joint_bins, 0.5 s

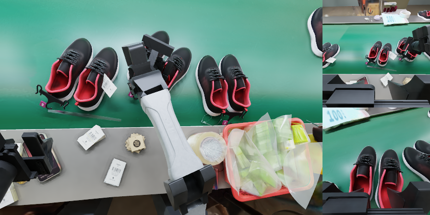R joints 19 148 137 -45 32 35, 583 -74 55, 62 -34 -71, -44 -90 4, 72. L joints 0 72 73 -42 -1 1, 338 213 240, 76 2 -65, 0 -100 -2, 74. Camera 339 -8 661, 18 -16 -97, -3 -99 16

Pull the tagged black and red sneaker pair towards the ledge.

127 133 125 136 127 127 247 128 128 128 128 128 128 254
